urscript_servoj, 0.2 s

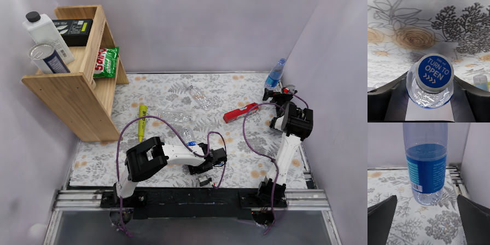R joints -22 144 71 83 -21 4, 577 -469 66, 99 -1 15, -1 -100 0, 89. L joints -72 116 75 -50 -21 89, 205 -8 22, 33 13 -93, -33 94 1, 54. Camera -167 29 961, 51 1 -86, 0 -100 -1
servoj([-0.3864, 2.5213, 1.2356, 1.4488, -0.3644, 0.0645]) # right
rq_move(6) # right
servoj([-1.2565, 2.0238, 1.3162, -0.8679, -0.3618, 1.5616]) # left
rq_move(105) # left

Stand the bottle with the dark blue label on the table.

rq_move(4) # right
servoj([-1.2403, 1.9317, 1.3356, -0.9125, -0.4282, 1.5422]) # left
rq_move(220) # left
